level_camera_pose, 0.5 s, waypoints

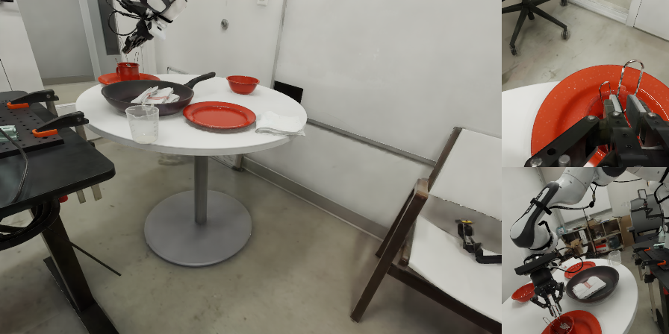R -514 191 1170, -74 67 9, 14 1 99, 13. Camera 336, 6 52 85, 99 -11 0
R372548543426567509514501599013

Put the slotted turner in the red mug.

R371550544426567509513501599000
